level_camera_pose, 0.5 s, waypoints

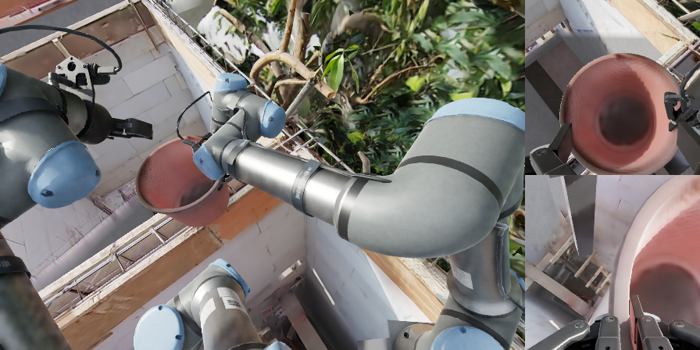R -226 678 406, -31 87 -39, -91 -14 40, 11. L -351 423 398, 1 86 51, 100 3 -8, 87. Camera 861, -11 84 53, 99 13 0
R444670351469587461409486540011 L412606350501586551600503492087

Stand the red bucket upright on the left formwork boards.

R444671351468587461409485540000
